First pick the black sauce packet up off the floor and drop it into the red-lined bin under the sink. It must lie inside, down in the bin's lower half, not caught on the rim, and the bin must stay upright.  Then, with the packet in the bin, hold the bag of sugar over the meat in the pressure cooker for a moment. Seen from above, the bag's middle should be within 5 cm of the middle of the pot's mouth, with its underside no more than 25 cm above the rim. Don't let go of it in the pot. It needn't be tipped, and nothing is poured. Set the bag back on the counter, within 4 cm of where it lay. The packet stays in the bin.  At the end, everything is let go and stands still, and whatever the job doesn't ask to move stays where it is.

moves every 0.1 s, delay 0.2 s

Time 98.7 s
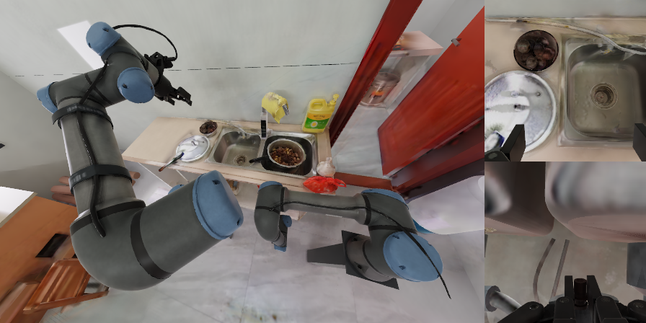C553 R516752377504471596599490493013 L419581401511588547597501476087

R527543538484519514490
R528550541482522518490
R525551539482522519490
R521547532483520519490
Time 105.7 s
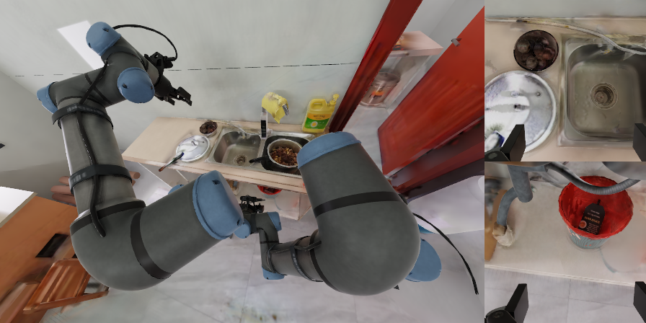C553 R486713323510580559599497487087 L419581401511588547597501476087

R527404531492500513500
R535404529493500514500
R541409525495499514500
R543420520497498513500
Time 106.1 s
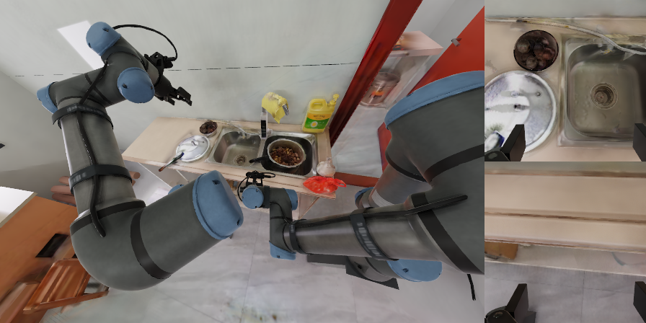C553 R492682334499587549598509485087 L419581401511588547597501476087

R541433515498498511500
R534450510499498509500
R522469506500499506500
R510487502
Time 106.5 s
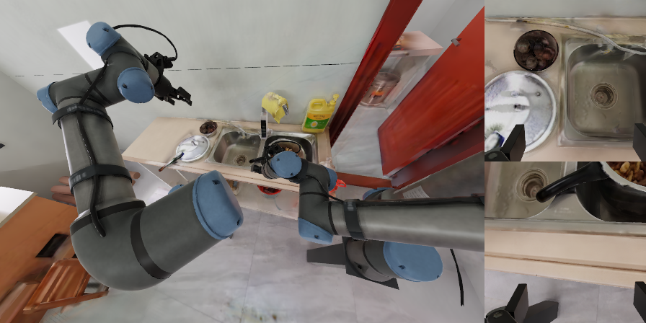C553 R507652341483588545596525487087 L419581401511588547597501476087

R503497500
hold
hold
hold
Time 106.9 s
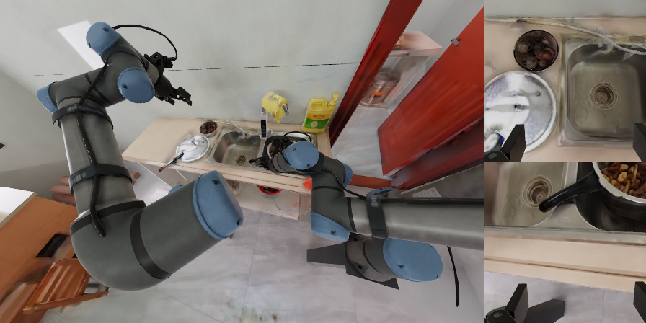C553 R512644343478587545594530487087 L419581401511588547597501476087

hold
R511502506500501498500
R541505519501502495500
R583509534503505491500
R621513540504506488500
R643516533503508485500
R649519519502508484500
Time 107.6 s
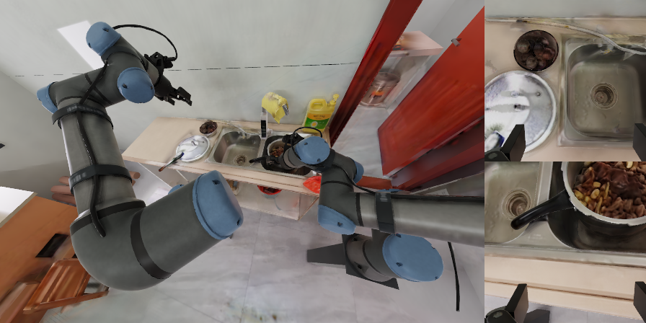C553 R531646351486587547596523484087 L419581401511588547597501476087

R637519503500507485500
R611517493499506487500
R571512491499504492500
R531506495500502496500
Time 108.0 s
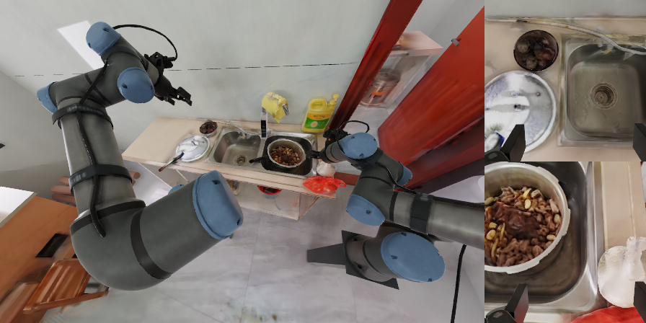C553 R582653356508587549597505476087 L419581401511588547597501476087

R508502499
hold
hold
hold
